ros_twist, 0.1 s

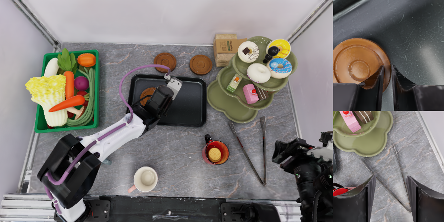R 221 -359 234, 82 -29 -49, -33 -94 0, 51. L 428 20 34, 67 -24 -71, -46 -88 -14, 12. Camera 150 2 766, 31 0 -95, 2 -100 0

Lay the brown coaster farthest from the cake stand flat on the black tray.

right_twist: {linear: {x: 0.000, y: 0.000, z: 0.000}, angular: {x: 0.00, y: 0.00, z: 0.00}}
right_gripper: {position: 0.050}
left_twist: {linear: {x: 0.000, y: 0.000, z: 0.000}, angular: {x: 0.00, y: 0.00, z: 0.00}}
left_gripper: {position: 0.000}
